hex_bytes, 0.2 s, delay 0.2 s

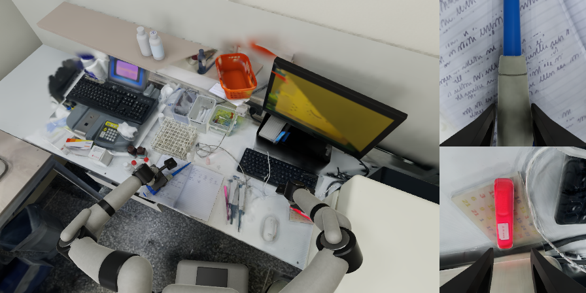R 365 1052 290, 32 94 -11, 51 -8 86, 35. L -253 1081 406, 15 98 12, 63 0 -78, 34. Camera 1128, 1 88 48, 100 -1 0

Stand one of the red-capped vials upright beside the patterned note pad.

7D48177697FB7F87F99858068058007FC7F47F05E8
